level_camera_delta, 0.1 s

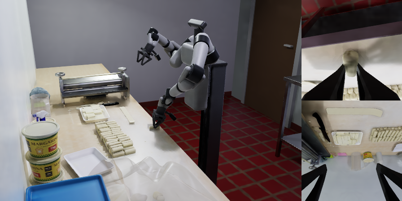R -69 475 2053, -53 83 -19, 34 0 -94, 89. L 26 817 1776, -34 94 -7, 17 -1 -99, 20. Camera 837, 0 34 94, 100 0 0

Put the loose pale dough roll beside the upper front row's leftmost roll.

R500500500500500500499 L498488498500500500499
